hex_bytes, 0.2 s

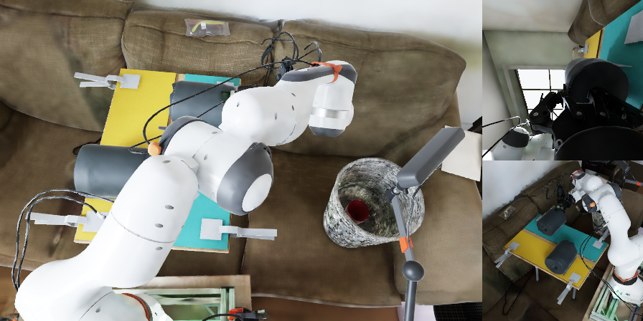R 1 765 546, -100 1 9, 1 100 0, 46. Camera 1413, 6 90 43, 100 -6 0

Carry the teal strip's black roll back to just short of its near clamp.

8048007FF800800800ECC
